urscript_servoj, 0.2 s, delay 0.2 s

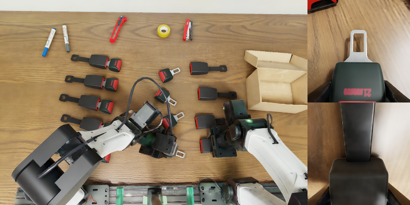R joints 4 74 31 -47 -10 90, 162 -211 22, -3 17 -98, -100 -4 2, 49. L joints -44 101 41 -8 41 60, 152 -43 16, -26 -65 -71, -93 36 1, 51. Camera 60 28 788, 33 -4 -94, -2 -100 3
servoj([0.0745, 1.3001, 0.5390, -0.8210, -0.1738, 1.5748]) # right
rq_move(122) # right
servoj([-0.7710, 1.7652, 0.7074, -0.1452, 0.7206, 1.0473]) # left
rq_move(118) # left

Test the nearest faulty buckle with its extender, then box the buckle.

rq_move(239) # right
servoj([-0.8258, 1.7079, 0.6290, 0.0293, 0.6307, 0.7996]) # left
rq_move(230) # left
